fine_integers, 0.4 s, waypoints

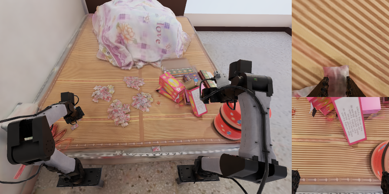R 273 -354 310, 47 -1 -88, 1 -100 2, 94. L 330 403 47, 32 19 -93, 58 -82 3, 21. Camera -102 -9 801, 62 -4 -78, -3 -100 2
27294,-35429,30981,30336,221,7499,9400,32993,40262,4683,-28618,-9143,-5577,2149

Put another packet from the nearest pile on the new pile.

27287,-35416,30997,30339,226,7506,9400,32694,41665,3391,-28230,-8946,-5708,1936
